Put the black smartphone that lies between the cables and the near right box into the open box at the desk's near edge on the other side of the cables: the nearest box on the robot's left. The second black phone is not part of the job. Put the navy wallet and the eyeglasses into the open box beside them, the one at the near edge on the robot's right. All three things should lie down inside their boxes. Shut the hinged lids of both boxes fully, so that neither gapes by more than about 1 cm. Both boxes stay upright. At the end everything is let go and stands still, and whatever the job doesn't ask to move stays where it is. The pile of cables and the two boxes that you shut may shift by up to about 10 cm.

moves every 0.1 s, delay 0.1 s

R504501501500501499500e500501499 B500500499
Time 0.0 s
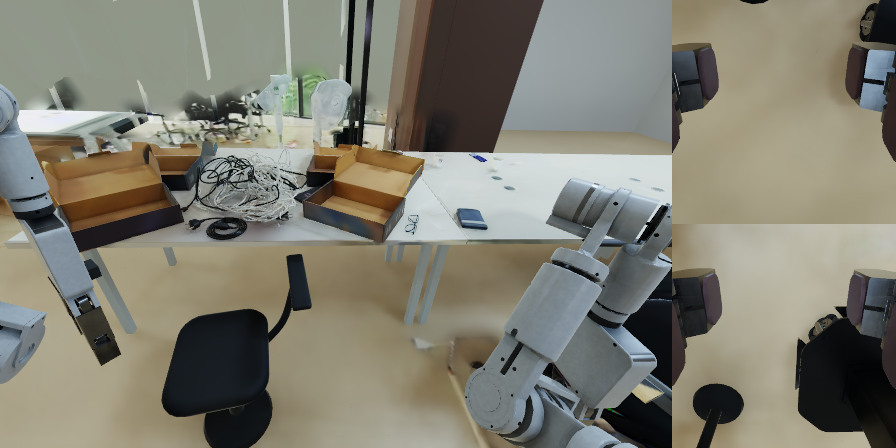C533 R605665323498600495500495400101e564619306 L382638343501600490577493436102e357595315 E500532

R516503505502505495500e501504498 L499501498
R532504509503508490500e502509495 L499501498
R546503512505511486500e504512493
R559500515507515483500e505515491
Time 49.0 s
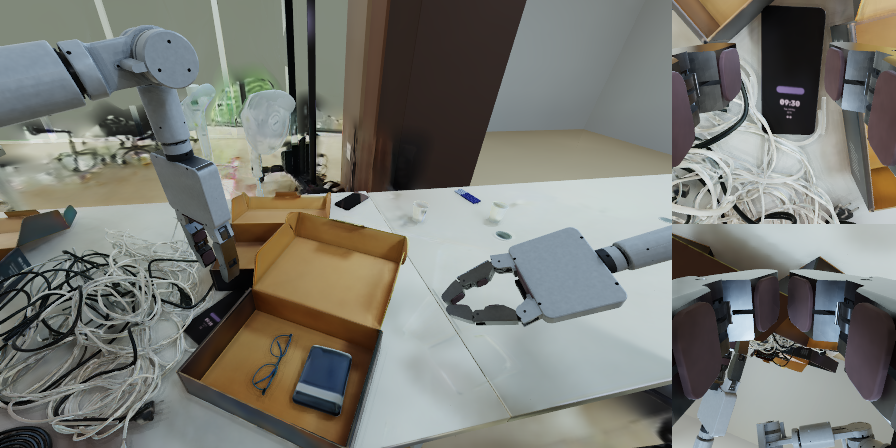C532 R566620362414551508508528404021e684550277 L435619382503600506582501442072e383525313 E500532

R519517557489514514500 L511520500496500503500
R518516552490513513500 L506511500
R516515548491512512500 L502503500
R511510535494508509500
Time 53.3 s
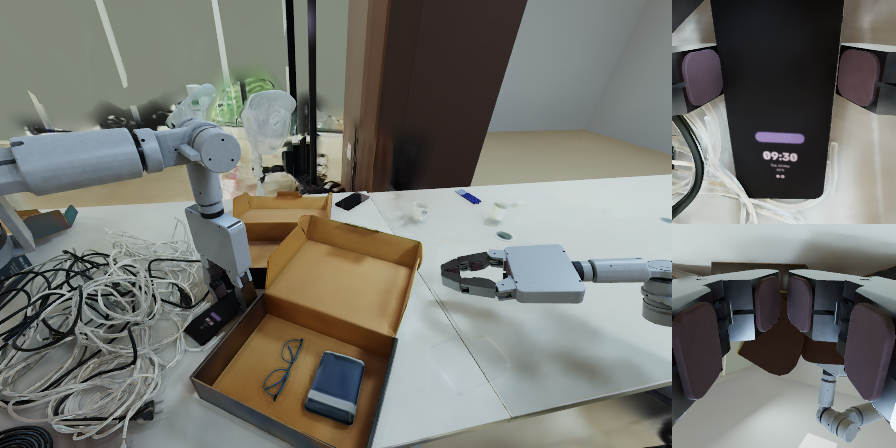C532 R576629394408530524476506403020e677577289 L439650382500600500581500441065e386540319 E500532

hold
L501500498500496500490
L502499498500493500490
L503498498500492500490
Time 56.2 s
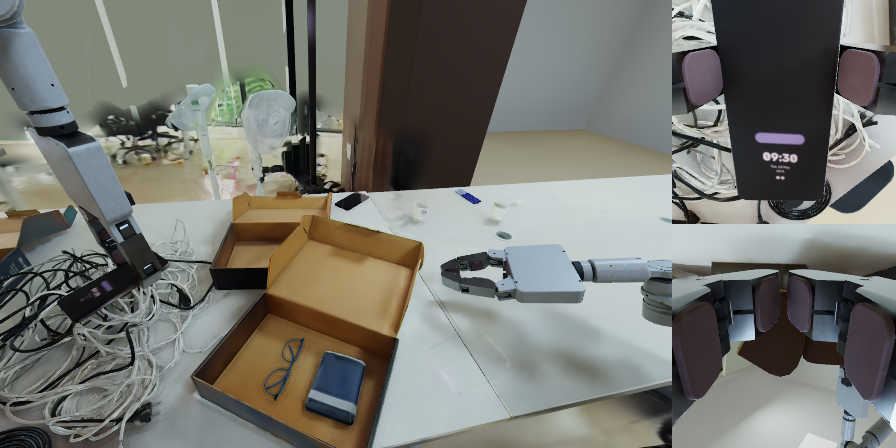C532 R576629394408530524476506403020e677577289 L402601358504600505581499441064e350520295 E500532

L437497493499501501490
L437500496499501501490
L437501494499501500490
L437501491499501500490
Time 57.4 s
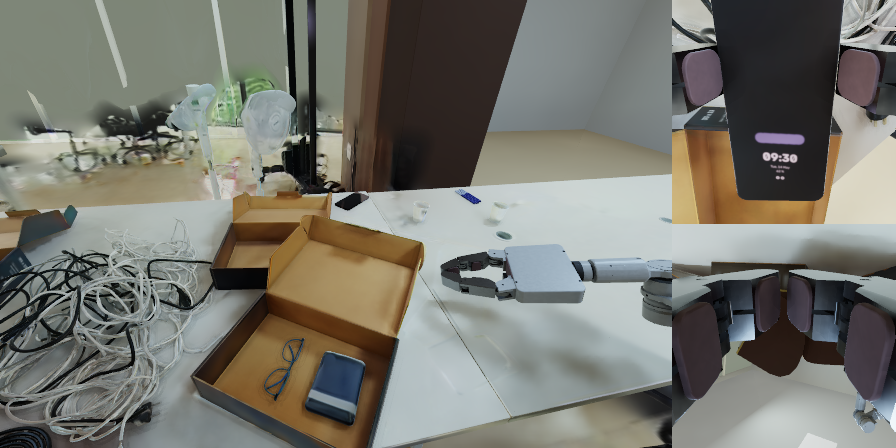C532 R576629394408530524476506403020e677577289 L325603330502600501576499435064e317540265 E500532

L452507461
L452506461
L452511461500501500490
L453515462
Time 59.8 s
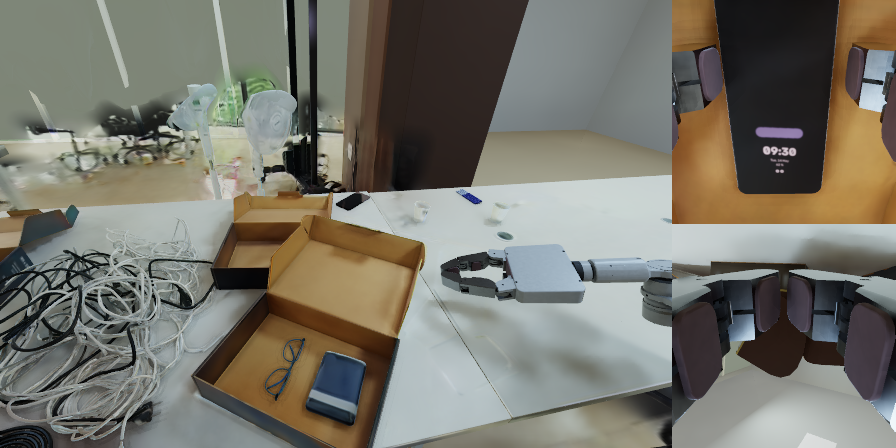C532 R576629394408530524476506403020e677577289 L290648300500600500574500432099e309571231 E500532

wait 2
R491505499 L500490500
R482510498500502500500 L500479500
R470516499 L500462502
R461520499500502500500 L500449502
R458519506e492522504 L501443511501499501500
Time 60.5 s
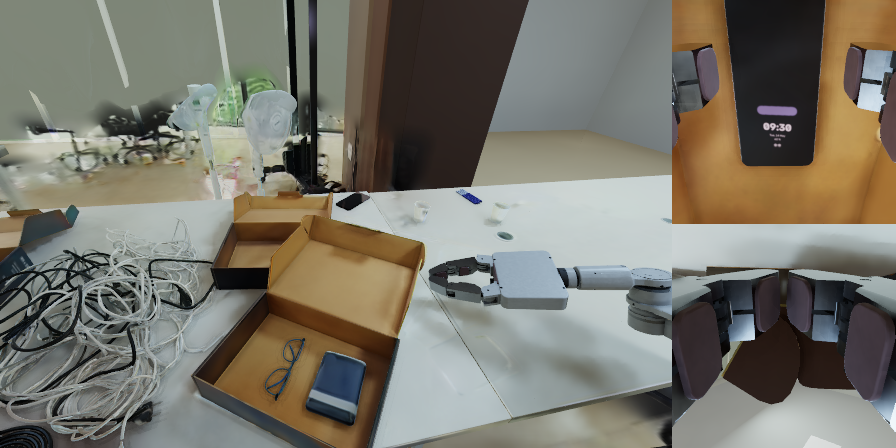C532 R566634395408530527474506404020e677580288 L290636299500600499574499433102e309568235 E500532

R456515509e485525513 L501441519502498502500
R456513514 L502453536506492508500
R455513513 L504465552509486513500
R463503510503499501500 L504472556509486513500
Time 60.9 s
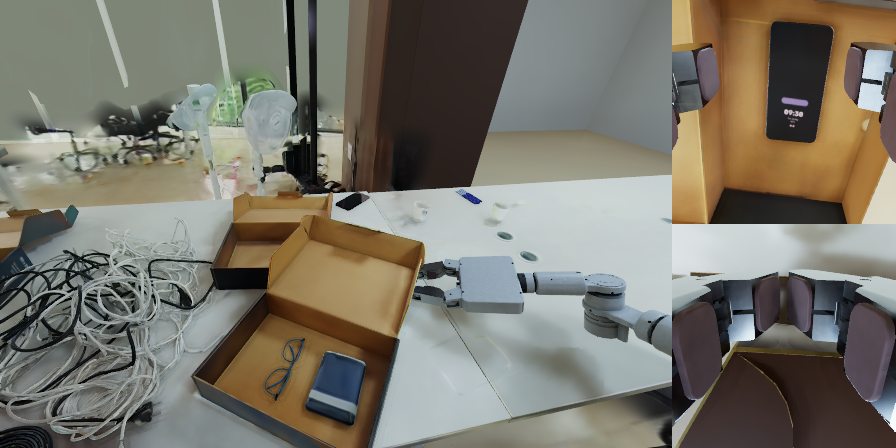C532 R547641399409530527473506404020e672589292 L290615311492600504581509441102e310557246 E500532

R471492509506498502500 L504475557508486513500
R484479505509497502500e491520501 L498481557508485514500
R495469502513497503500e496520494 L492486559509485515500
R498458499519497504500 L489496545510482517500
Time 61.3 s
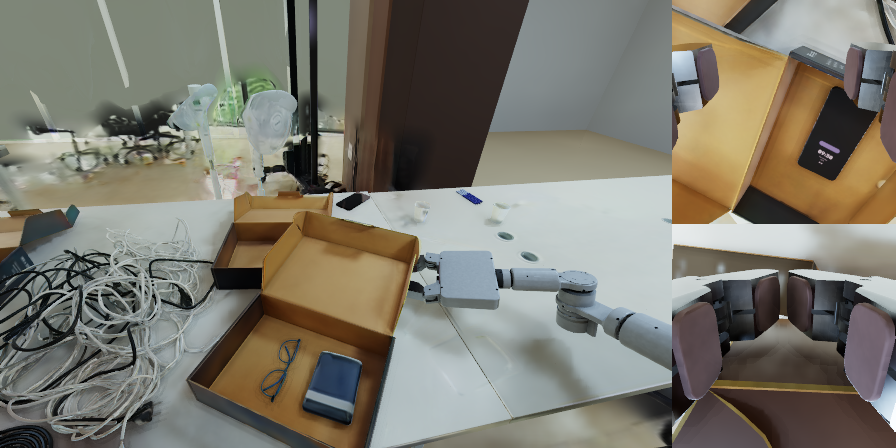C532 R537636402407524527476517404020e666595296 L289604336469594513588533465102e313549258 E500532

R497451495523496503500 L486503531511479519500
R494448489526495499500 L482510525512479520500
R491445484528494495500e506501492 L479513524512479520500
R488447476527492487500e510482499 L477517522511479520500
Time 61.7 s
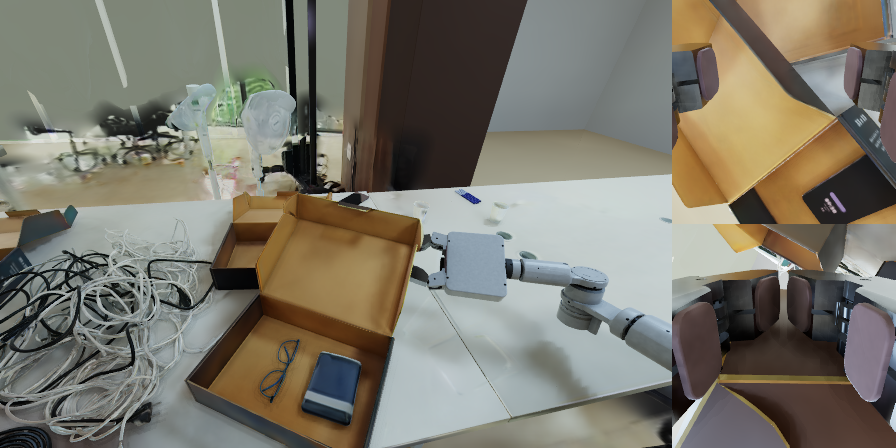C532 R535614398404512527482550415020e668596293 L281605351439578513579561504102e317548268 E500532

R487450473526491480500 L475519521511478520500
R484453467525489476500 L477519519510480518500
R482456464524489476500 L479517518509482516500
R481463459522489473500 L485512513506487512500
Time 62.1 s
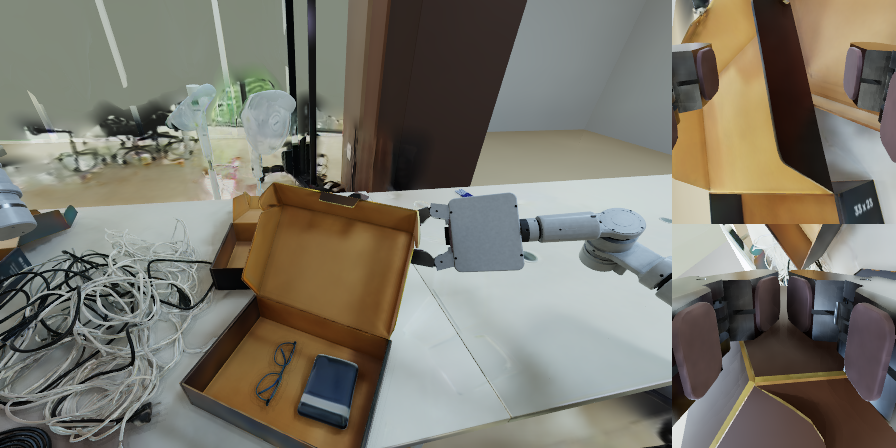C532 R528595385407531520514580441020e671580296 L269612359417556500552577538102e325552284 E500532

R480471456519489470500 L490508508503492508500
R476476453517488469500 L496504504502496504500
R473481450516486469500e458419530
R471490448514485474500e455427523
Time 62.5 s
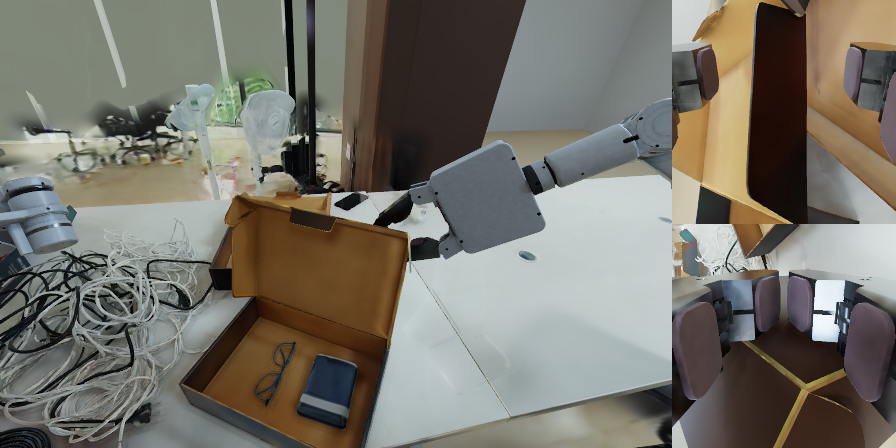C532 R520586364425564518558576469020e663554305 L265615362412547493539579547102e332555294 E500532

R471499447511486478500
R472511449507489480500
R472517450505491481500
R474527453498501484500
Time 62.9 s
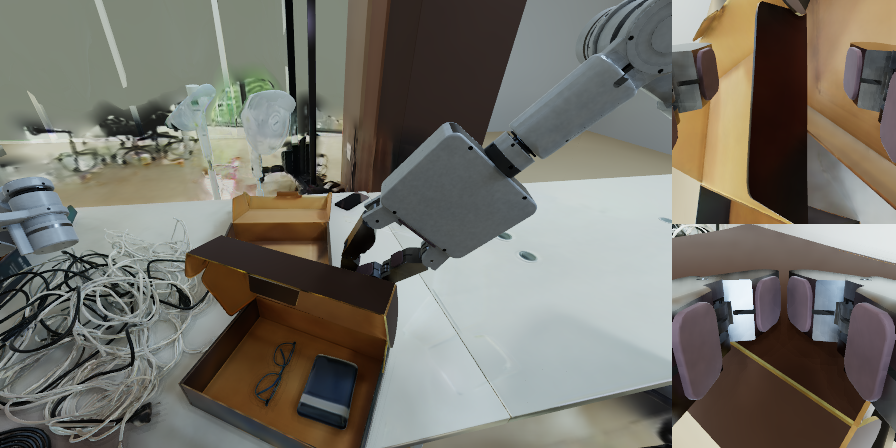C532 R509587342447583517583555492020e642529313 L265615362412547493539579547102e332555294 E500532

R475535457492511487500
R479542463492511487500e441471501
R482547468493510487500e440478499
R487551477494509488500
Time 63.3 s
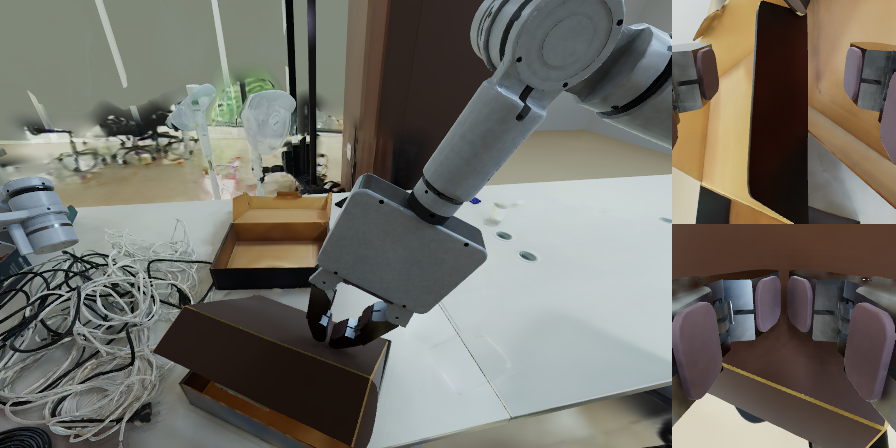C532 R501604324468594514590535475020e616516315 L265615362412547493539579547102e332555294 E500532

R488554481495506490500
R492545488496504492500
R496535493497502493500
R497522497498501496500e481503500
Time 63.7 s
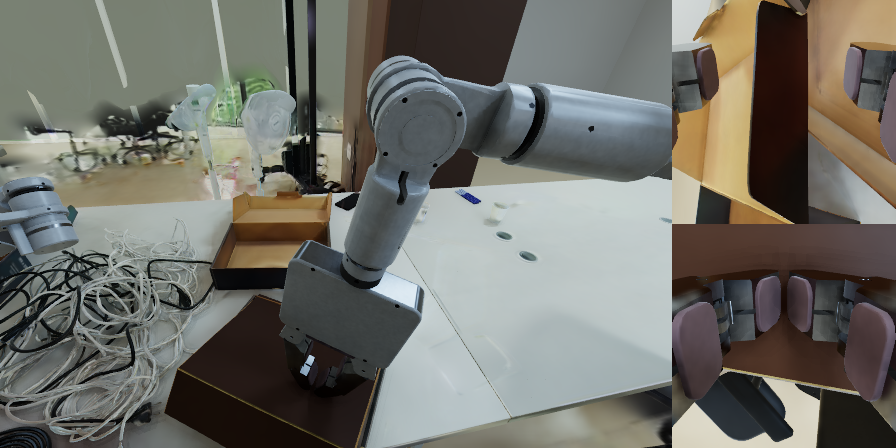C532 R496623318482598510592520465020e597517317 L265615362412547493539579547102e332555294 E500532

R498512498499500498500e489500499
R500508500499501498500
R500508500
R500505500
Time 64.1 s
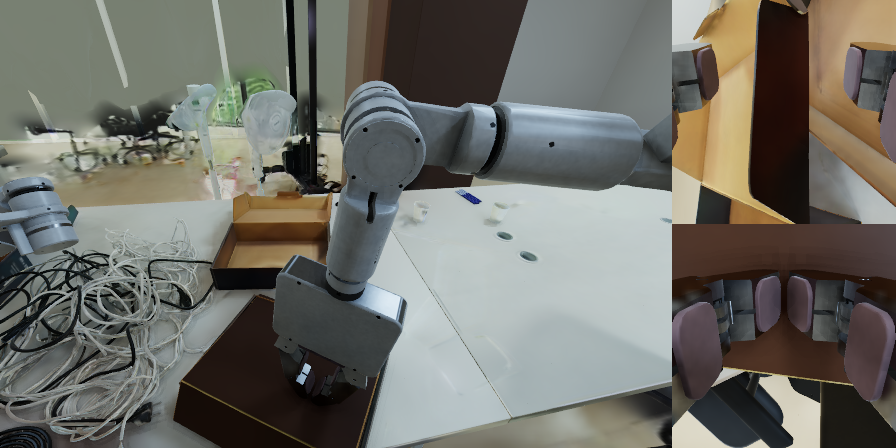C532 R496629317486599508591516463020e592518317 L265615362412547493539579547102e332555294 E500532

hold
hold
hold
R500490500 L491505500
R500480500 L482510500
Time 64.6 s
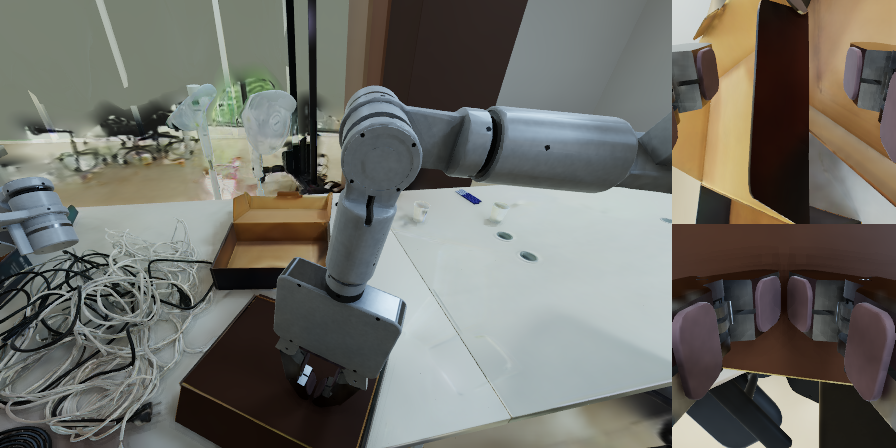C532 R496629317486599508592516463020e592518317 L265615363412547493539579547102e332555294 E500532

R507471499500500498507 L474514499
R516465498499500498507 L469517498500501500500
R529471496498500497526 L467518497
R542480495497500496526 L467518497
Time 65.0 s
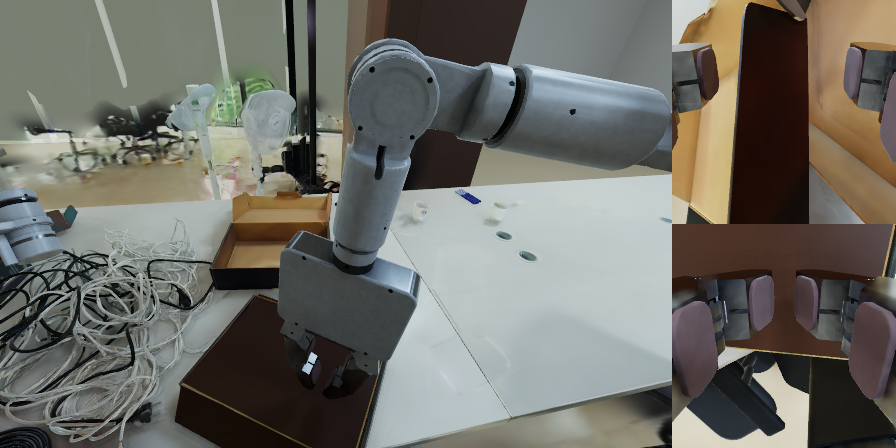C532 R501618316489599506592512463035e594514314 L254621362412547495539579547102e329558290 E500532

R545482494497500496530 L467517498
R545482494497500496525e529486489 L467517498499501500500
R541484495497500496526e525486488 L473508495500500500500
R538485496498501496518 L479498493502497501500
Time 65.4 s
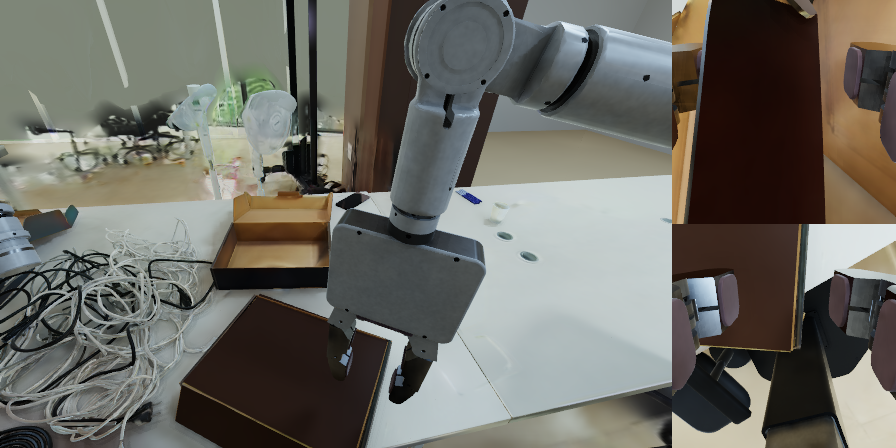C532 R520610313496600502593504463083e605509312 L240628362412547495540579546102e326561287 E500532

R527489497499500498513 L489485491503495503500
R517493498499500499509 L499476491504493504500
R508496499 L506468489506489507500
R502499500 L511462488508486509500
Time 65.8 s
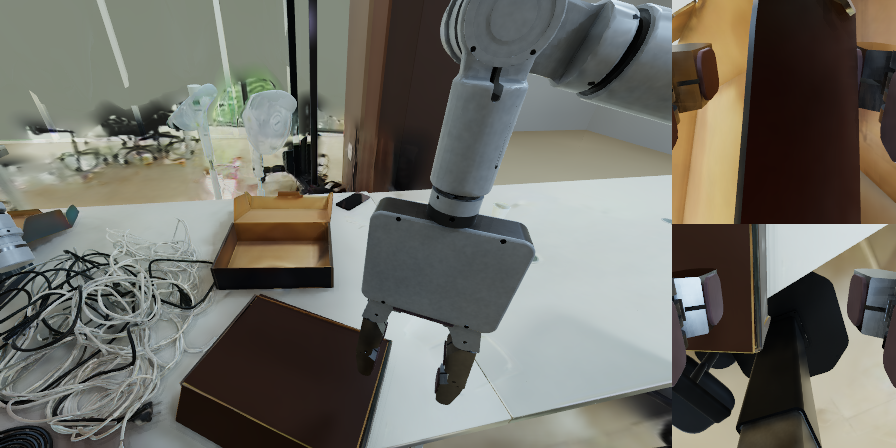C532 R531606312500600500593500463101e611507310 L237622357410543489531578554102e327561289 E500532

L515463487508486509500
L517464485508486510500
L520467483511487510500
L522470481514488509500
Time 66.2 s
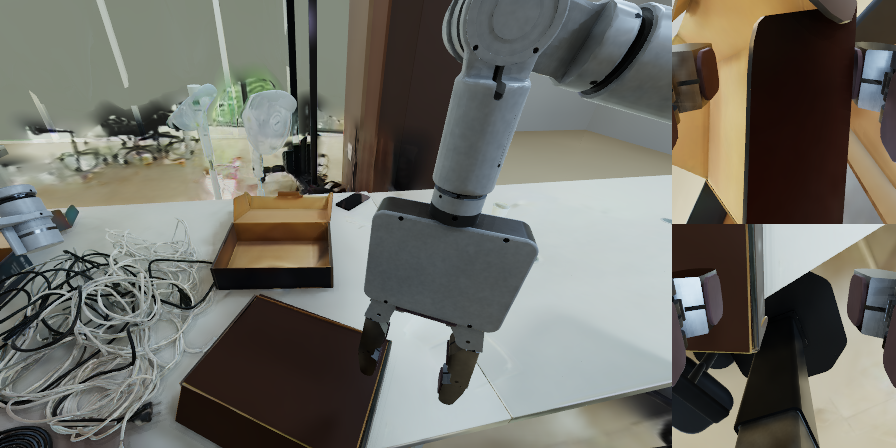C532 R532606312500600499593500463101e612507310 L243605350409531474505573569102e335559298 E500532

L524474479515489508500
L525476477515489508500
L525480477515490508500
L526483477515491508500
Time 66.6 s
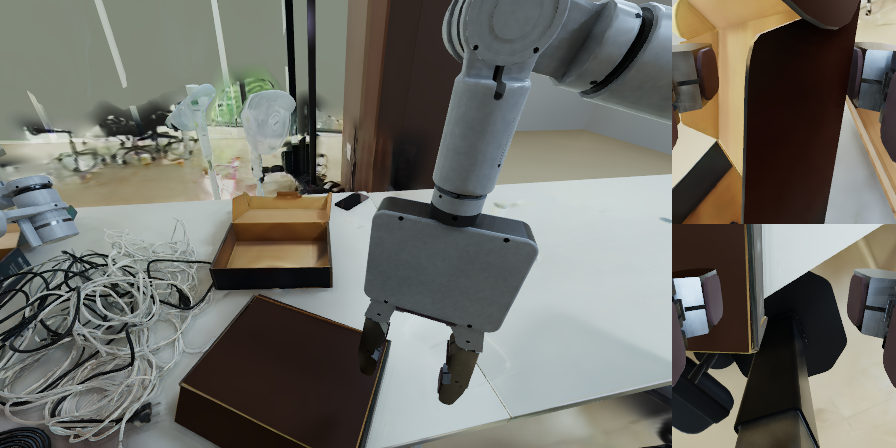C532 R532606312500600499593500463101e612507310 L254594340411526463482554582102e337558300 E500532

L524488479514493506500
L521493481514496504500
L519495483514497504500
L518496483513497504500
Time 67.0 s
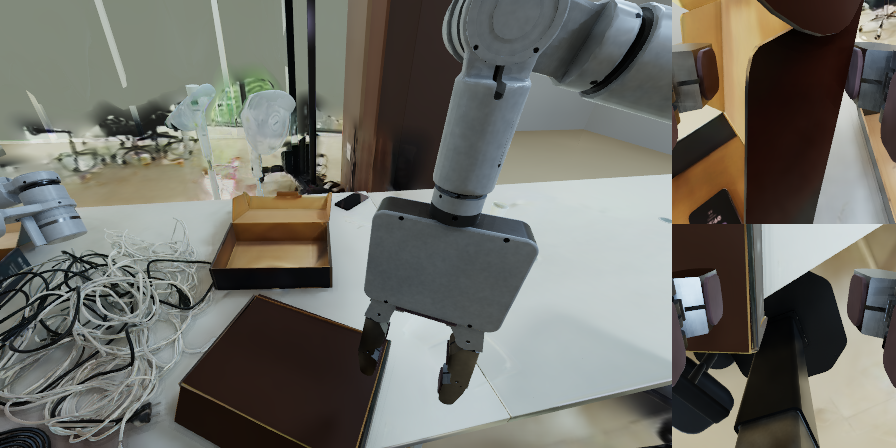C532 R532606312500600499593500463101e612507310 L264589331412526460469532590102e336558298 E500532

L515497497507498502500
L512498512
L522494516
L532491516
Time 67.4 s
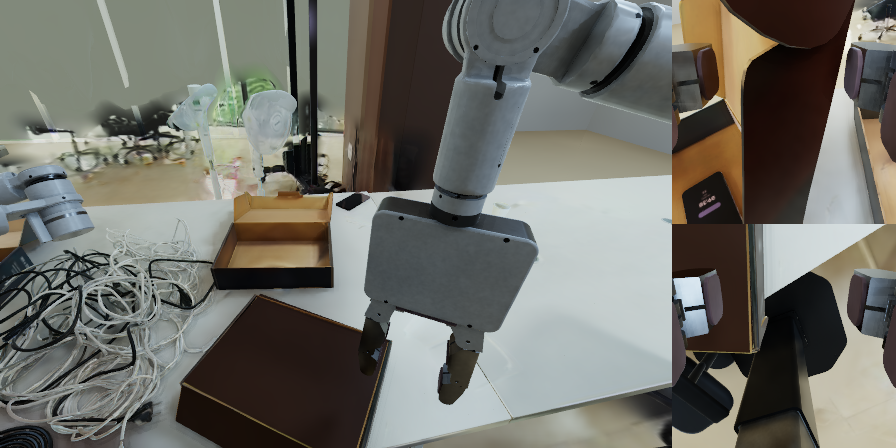C532 R532606312500600499593500463101e612507310 L271587331412527460466522591102e338557299 E500532

L537489518
L539488519
L530491516
L521494511
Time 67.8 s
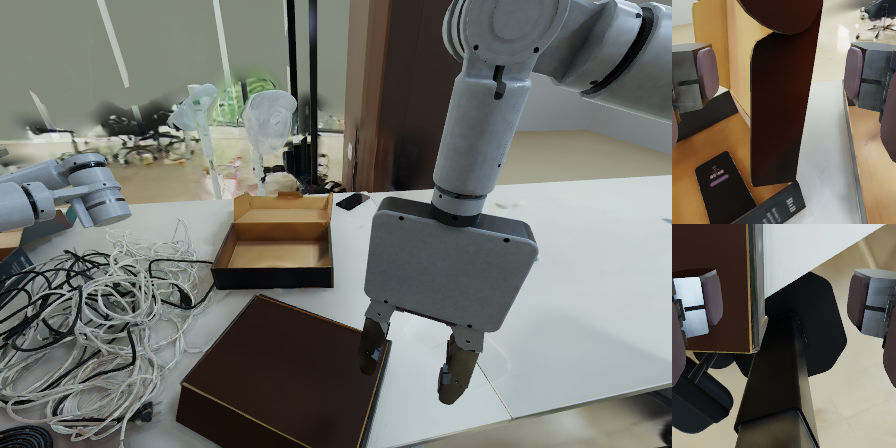C532 R532606312500600499593500463101e612507310 L286583339412526461466523591102e348555308 E500532

L510497505
L502499501
hold
hold
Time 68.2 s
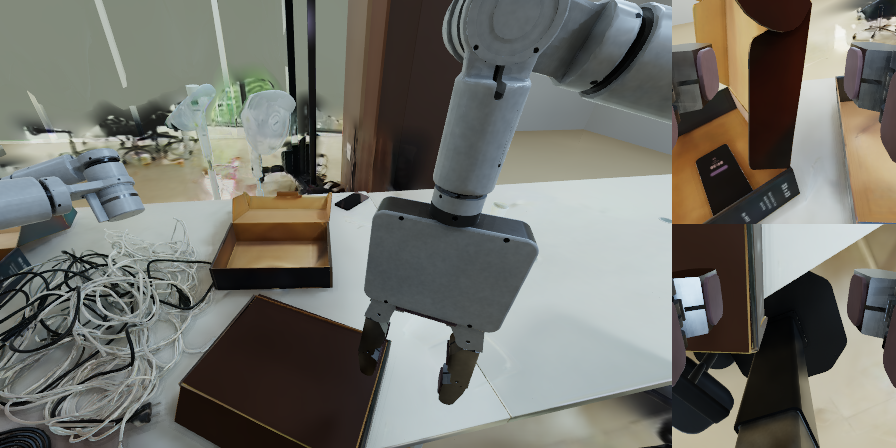C532 R532606312500600499593500463101e612507310 L290582341412526461466522591102e352554310 E500532

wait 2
L495502509500505496493
L489505518500509493493
L481508531500515489481
L474511542500521485482
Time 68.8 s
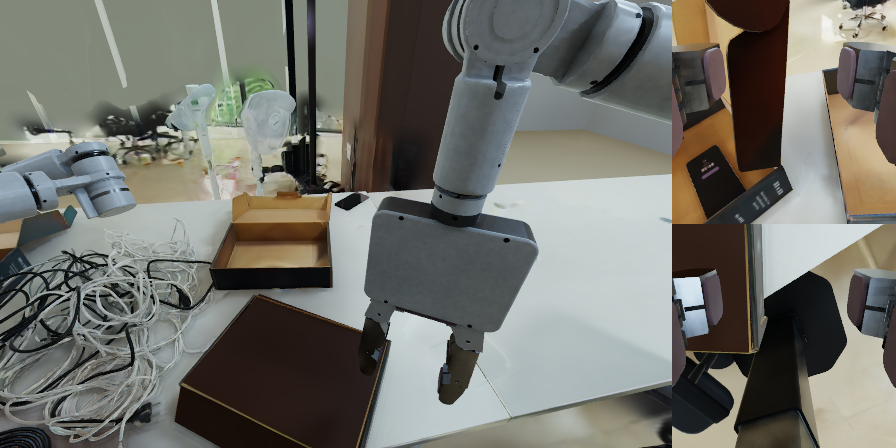C532 R532606312500600499593500463101e612507310 L286584347411533470478526594084e348552307 E500532

L470511546501523482477
L468512548501524481478
L466511546502524481476
L465512544502525481479
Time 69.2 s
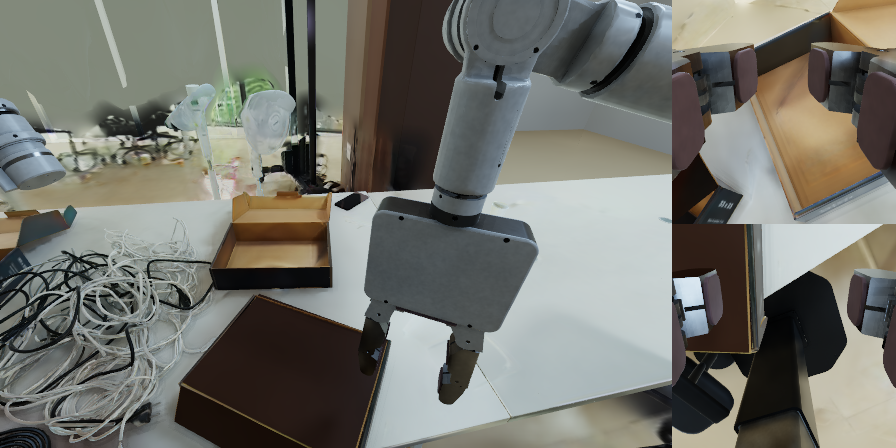C532 R532606312500600499593500463101e612507310 L273590368418557503521526594037e332547292 E500532

L459509518502520484491
L452506492501515487492
L453502470501510492500
L456499452501504495500
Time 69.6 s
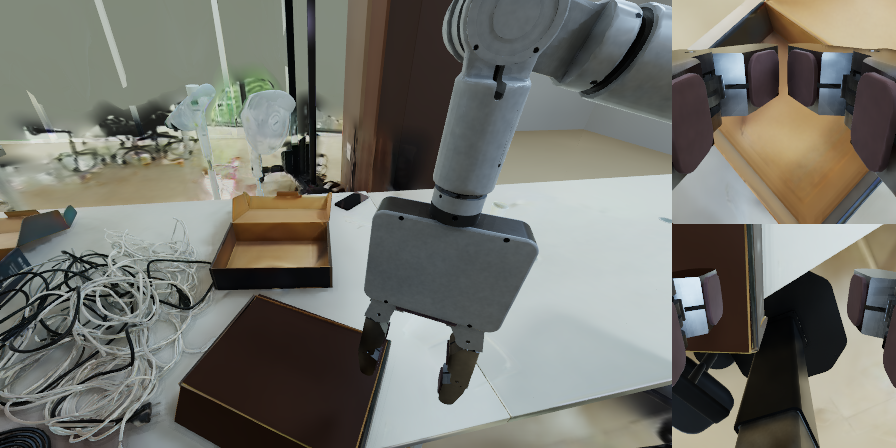C532 R532606312500600499593500463101e612507310 L255593373437573526553516583017e319550272 E500532

L459500449501504496500
L458500450501504496500
L459500449501504495500
L459499449501504495500
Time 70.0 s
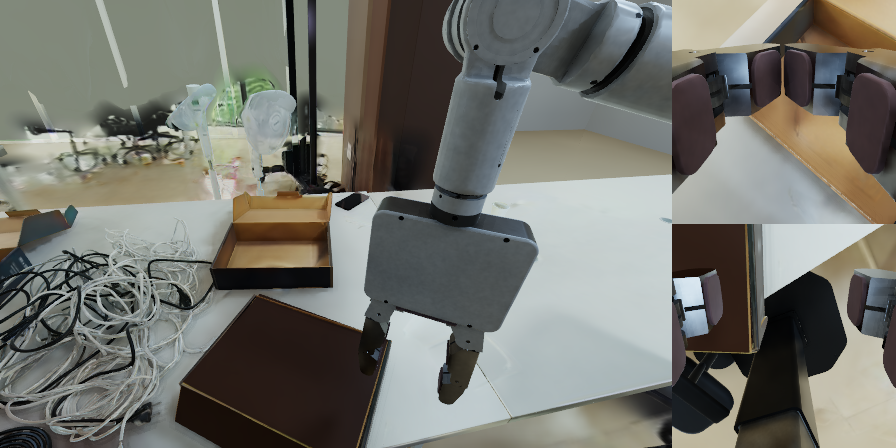C532 R532606312500600499593500463101e612507310 L238593351444577530560513579016e311557252 E500532

L469496449500504495500
L480494448500503495500
L508489455499500495500
L533485462498498494500
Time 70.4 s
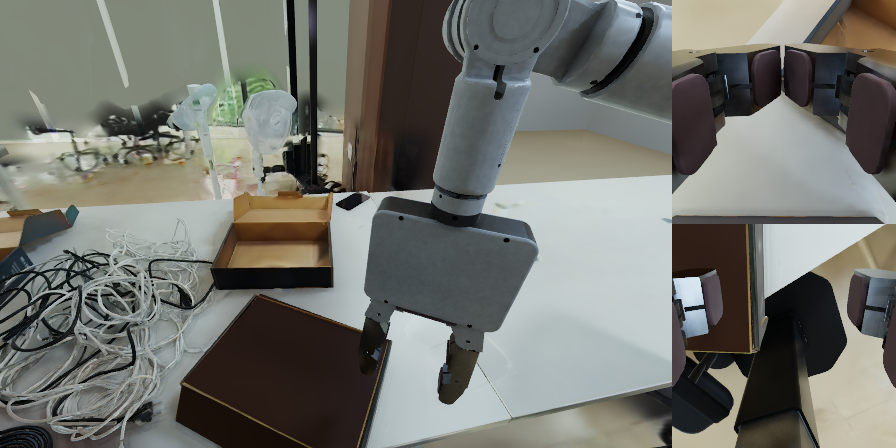C532 R532606312500600499593500463101e612507310 L229592328451581532565509576016e309561243 E500532

L539482465497499494500
L539482465497499495500
L539483466497499495500
L539485466497499495500
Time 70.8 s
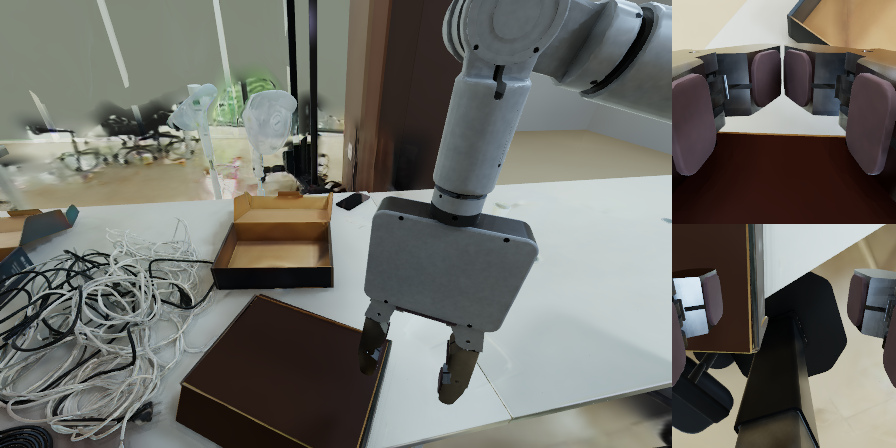C532 R532606312500600499593500463101e612507310 L246585312458587527563507577016e309559243 E500532

L539494465494504495500
L539503464491509494500
L537512464490511492500
L536519465489513492500
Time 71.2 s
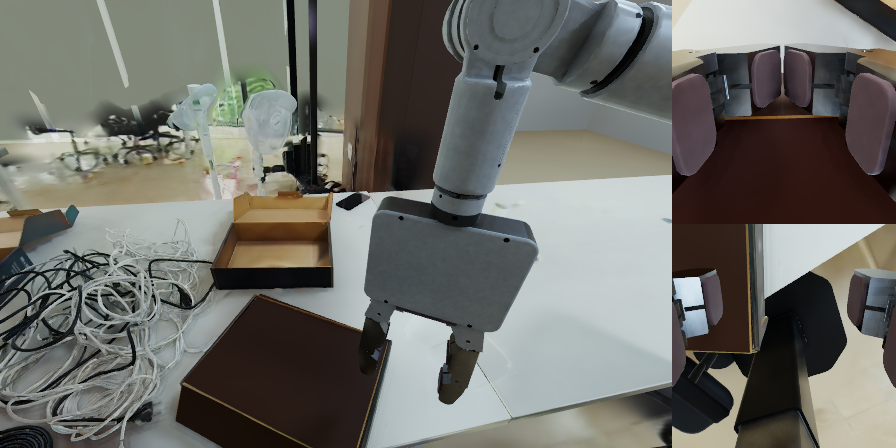C532 R532606312500600499593500463101e612507310 L264585296469593520570508571016e309557243 E500532

L533527467489516492500
L529533469489518491500
L525540473490516490500
L523545476491515490500
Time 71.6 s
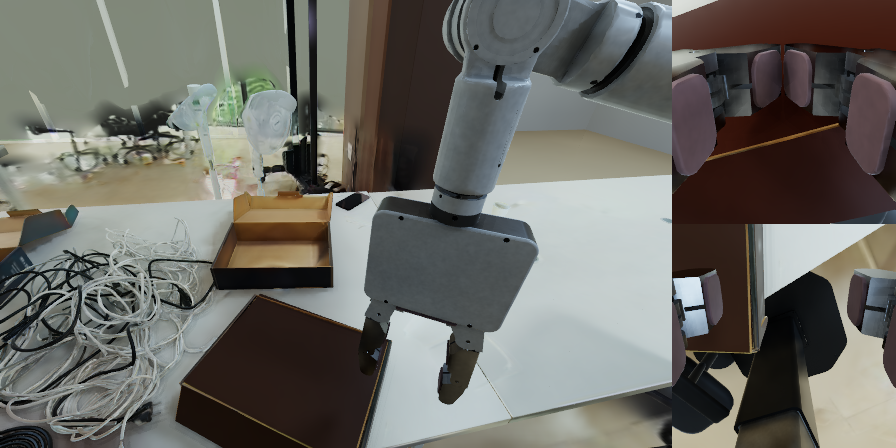C532 R532606312500600499593500463101e612507310 L278597283486599510587507549016e309562240 E500532

L519549479493511492500
L515552481495506495500
L510546485497503497500
L506539490498501498500
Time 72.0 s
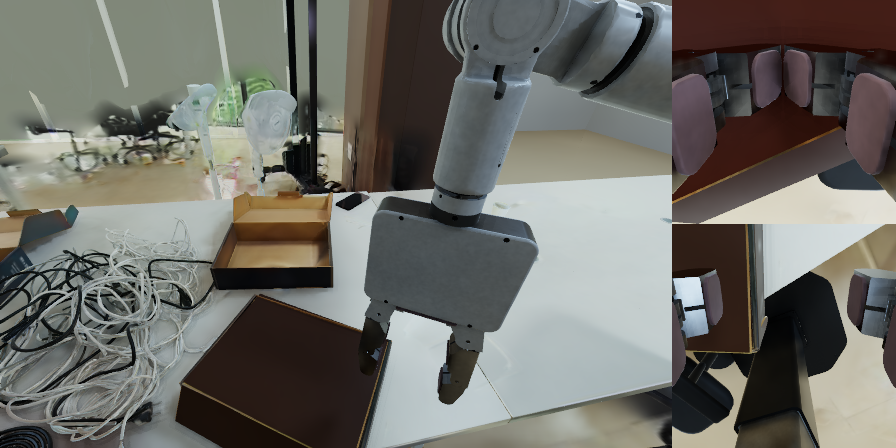C532 R532606312500600499593500463101e612507310 L286618275498600503593501536016e309573230 E500532

L503527494
L502515496
L501510498499500499500
L500509499
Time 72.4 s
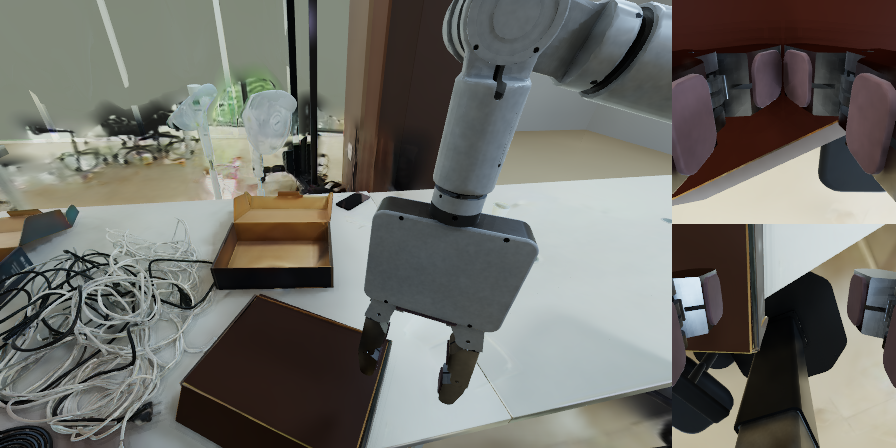C532 R532606312500600499593500463101e612507310 L288628273499600501594501535016e310579223 E500532

L500508499
L500508499
L500505500
hold
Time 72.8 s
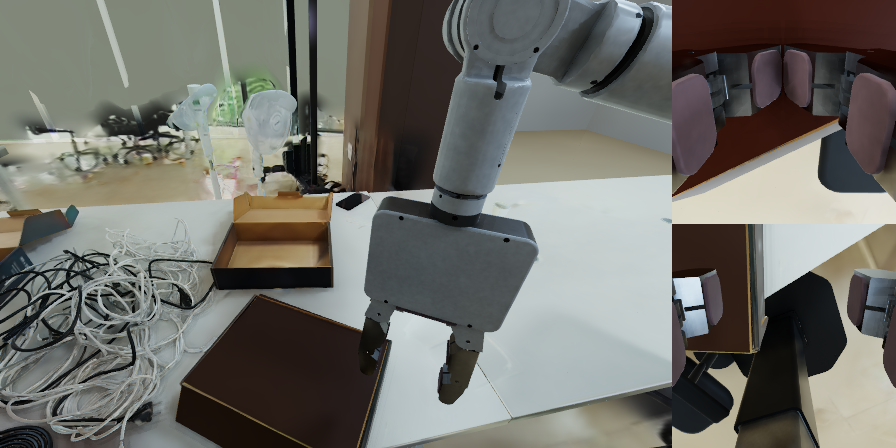C532 R532606312500600499593500463101e612507310 L288631273500600501594500535016e311580222 E500532

hold
hold
L500490499
L500481500
L499474512501498500514
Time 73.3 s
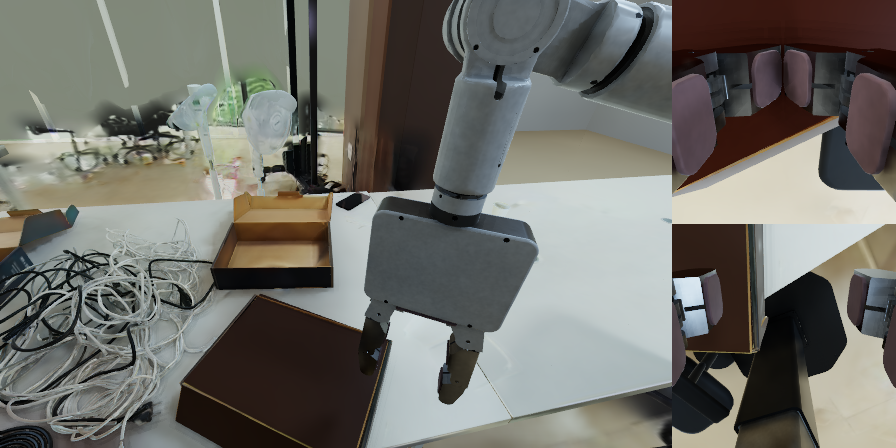C532 R532606312500600499593500463101e612507310 L288629273500600500594500535016e310578223 E500532

L498470522503495501514
L496473533504493502527
L495476542504492502528
L496477544504491502530
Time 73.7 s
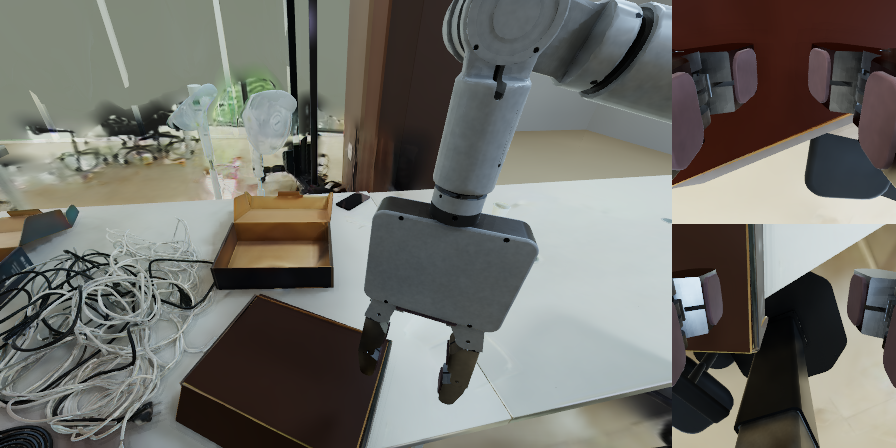C532 R532606312500600499593500463101e612507310 L287618283498600504590500543051e309571232 E500532

L496477544504491503523
L496479539504492502524
L497482534504493502517
L498487524502495502512
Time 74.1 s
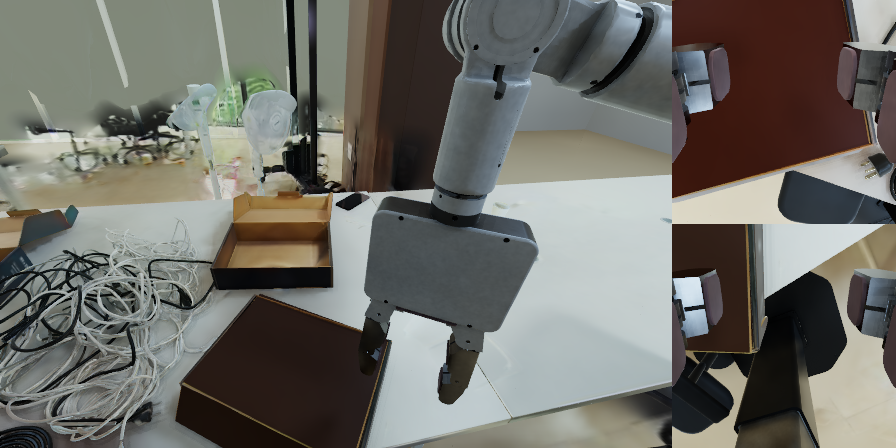C532 R532606312500600499593500463101e612507309 L284609301494599510584500555092e309561241 E500532

L498491516501497501507
L499496508
hold
hold
